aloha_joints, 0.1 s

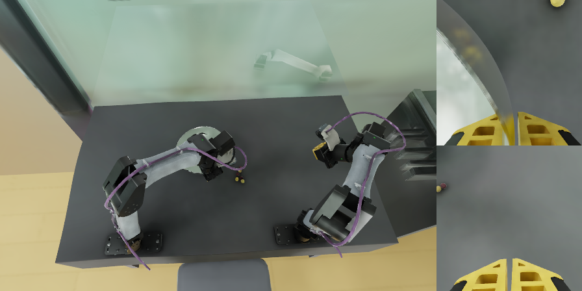R joints -39 73 63 -70 -43 -75, 248 -367 193, 53 45 -72, 65 -76 0, 0. L joints -54 105 83 -59 -6 13, 231 15 103, 17 -7 -98, -91 -39 -13, 6. Camera -183 10 986, 51 -3 -86, -6 -100 0
[-0.951, 1.825, 1.453, -1.037, -0.102, 0.229, 0.06, -0.680, 1.276, 1.103, -1.226, -0.745, -1.313, 0.00]

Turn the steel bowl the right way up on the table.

[-0.962, 1.840, 1.438, -1.098, -0.158, 0.253, 0.00, -0.680, 1.276, 1.103, -1.226, -0.746, -1.313, 0.00]
